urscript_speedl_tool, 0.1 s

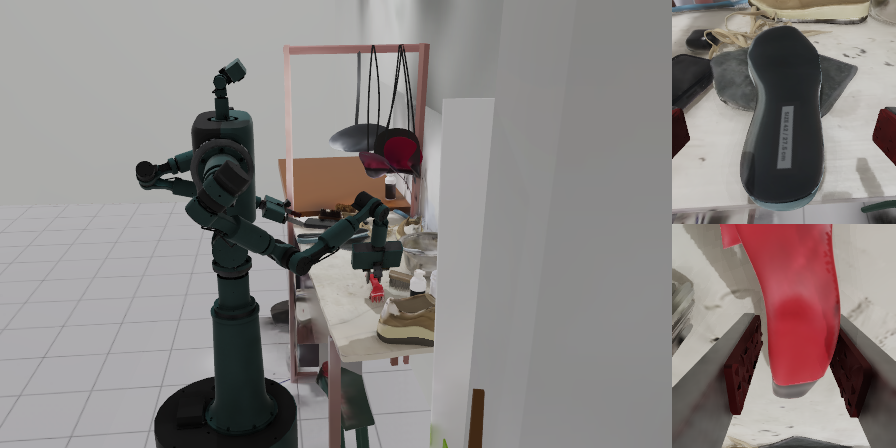R 121 823 1739, -5 93 37, -99 0 -13, 28. L -141 760 2135, 90 42 12, 13 0 -99, 86. Camera 855, 0 34 94, 100 0 0

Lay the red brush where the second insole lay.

speedl(in_tool([-0.019, 0.012, -0.077, -0.02, 0.01, -0.02]), a=5) # right
rq_move(255) # right
speedl(in_tool([0.018, 0.051, 0.040, -0.23, -0.01, 0.12]), a=5) # left
rq_move(0) # left
